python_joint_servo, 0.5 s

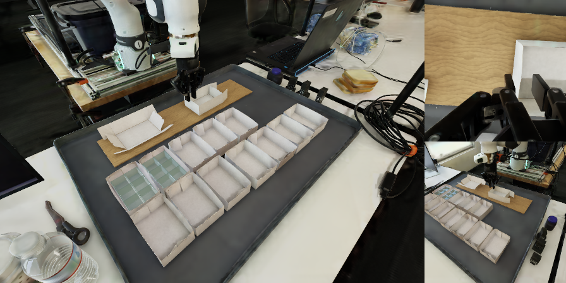R joints 18 6 -18 -157 4 165 -7, 401 -2 54, 1 0 -100, -7 100 0, 26. Camera 919 -362 469, -52 47 -72, 66 75 1
arm.servo_j([0.323, 0.103, -0.310, -2.735, 0.072, 2.882, -0.119])
arm.gripper.move(0.026)

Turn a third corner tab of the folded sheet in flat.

arm.servo_j([0.454, 0.043, -0.174, -2.739, -0.008, 2.815, -0.149])
arm.gripper.move(0.072)
